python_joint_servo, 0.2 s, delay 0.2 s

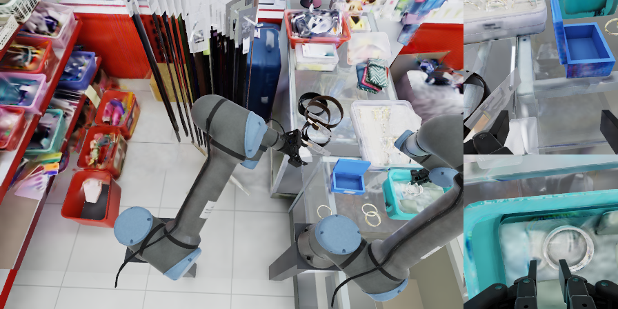R joints -134 -122 -114 -34 90 -41, 297 -777 136, 0 0 -100, -6 -100 0, 23. L joints -121 -150 -101 15 44 51, 423 -321 111, -3 -81 -58, -99 9 -6, 87. Camera -192 6 1241, 47 1 -88, 4 -100 0
right.servo_j([-2.338, -2.135, -1.993, -0.594, 1.574, -0.719])
right.gripper.move(0.023)
left.servo_j([-2.105, -2.615, -1.758, 0.255, 0.767, 0.883])
left.gripper.move(0.087)

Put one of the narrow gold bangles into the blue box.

right.servo_j([-2.264, -2.084, -2.087, -0.591, 1.545, -0.662])
